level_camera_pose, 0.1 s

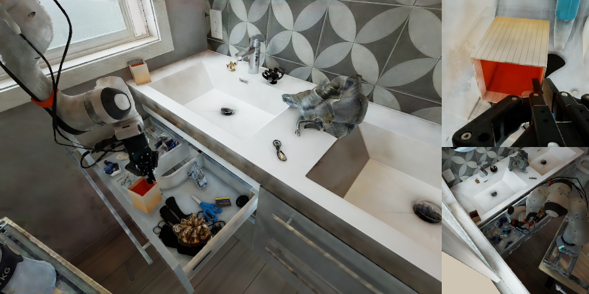R -267 580 462, 23 87 -44, 45 31 84, 6. Camera 434, -3 69 73, 100 5 0
R433645366523587456545531584006

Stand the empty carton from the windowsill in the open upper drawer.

R433648366523586455545531584007
